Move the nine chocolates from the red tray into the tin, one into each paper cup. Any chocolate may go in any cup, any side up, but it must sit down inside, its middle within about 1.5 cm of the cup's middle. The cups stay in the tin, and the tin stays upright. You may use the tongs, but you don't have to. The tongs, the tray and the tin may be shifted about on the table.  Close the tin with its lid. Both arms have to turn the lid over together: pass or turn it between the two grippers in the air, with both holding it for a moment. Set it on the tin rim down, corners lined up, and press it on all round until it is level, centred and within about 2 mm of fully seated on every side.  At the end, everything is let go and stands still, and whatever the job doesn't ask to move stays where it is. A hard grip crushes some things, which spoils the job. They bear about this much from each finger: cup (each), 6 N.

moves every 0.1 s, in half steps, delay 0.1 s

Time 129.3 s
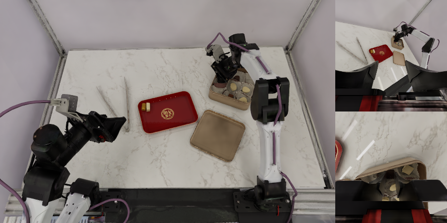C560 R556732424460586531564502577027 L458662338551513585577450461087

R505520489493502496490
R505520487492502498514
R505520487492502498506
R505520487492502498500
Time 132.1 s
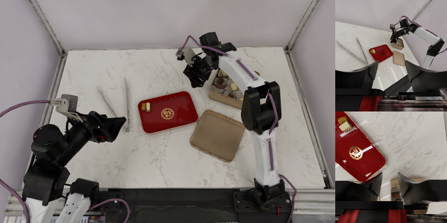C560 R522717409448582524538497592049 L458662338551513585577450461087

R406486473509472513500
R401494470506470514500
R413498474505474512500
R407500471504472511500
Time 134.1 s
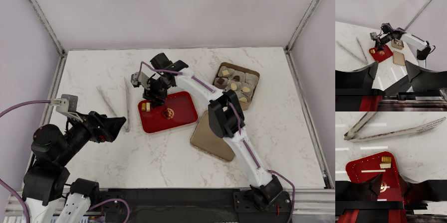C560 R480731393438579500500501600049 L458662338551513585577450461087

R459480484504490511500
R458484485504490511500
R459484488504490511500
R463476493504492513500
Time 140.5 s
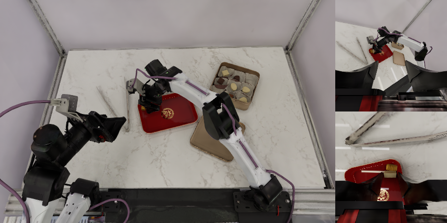C560 R474736390436577495495502600042 L458662338551513585577450461087

R503502495498500499479
R502504496498500499487
R502502496498500499487
R502502496498500499487
R500482500502500501490
R498462504504500504490
R496422504511500510490
R494382508517502515490
R508348515522500518490
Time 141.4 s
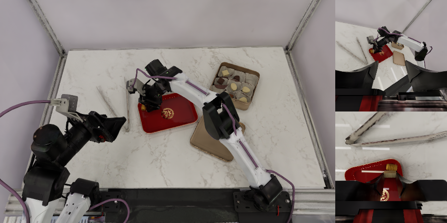C560 R475736389437577494495504600035 L458662338551513585577450461087

R504352522524500519490
R511326537532500525490
R505352534530500524490
R530378538527498518490
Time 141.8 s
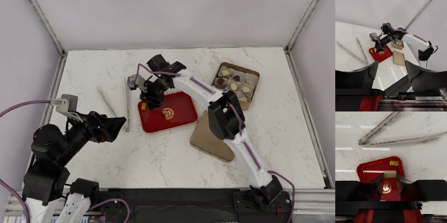C560 R478725388435576496496502600035 L458662338551513585577450461087

R551398541524496514490
R568410543523494512490
R581414543522494509490
R583408544524492510490
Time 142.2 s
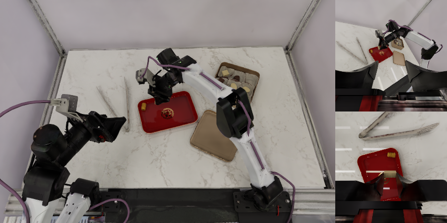C560 R489722392436576497498503600035 L458662338551513585577450461087

R578404542526490511490
R575406538526488511490
R577410534524488510490
R577414534525488508490
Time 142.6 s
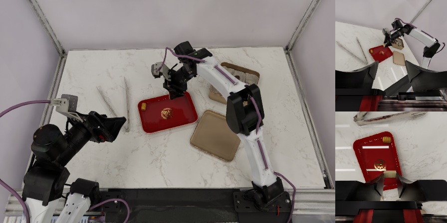C560 R503719396436577497498502600035 L458662338551513585577450461087

R579418534523488507490
R581416534525488508490
R580412536526488506490
R580408541528488507490
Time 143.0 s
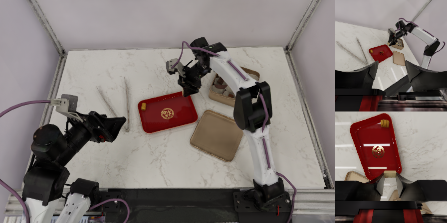C560 R516719398437578494497505600035 L458662338551513585577450461087

R579406543529488508490
R578414542528488507490
R579442535526488506490
R578462537525488504490
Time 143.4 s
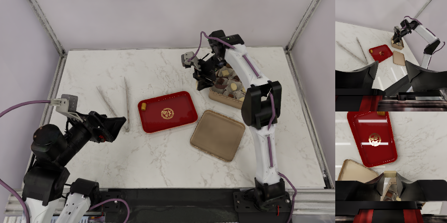C560 R531712403437577497497501600035 L458662338551513585577450461087

R570484534522488505490
R561494531521488504490
R548500529521488504490
R537506525518488505490
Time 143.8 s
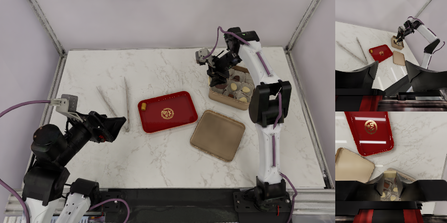C560 R542713406437577499496497600035 L458662338551513585577450461087

R526506524516490504490
R514496525518490505490
R512492524518492505490
R511490523518492505490
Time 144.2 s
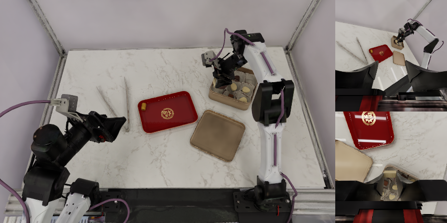C560 R547716407437577498494497600035 L458662338551513585577450461087

R512490524518494505490
R513488527519494503490
R514490530519494503490
R513488531521494504490
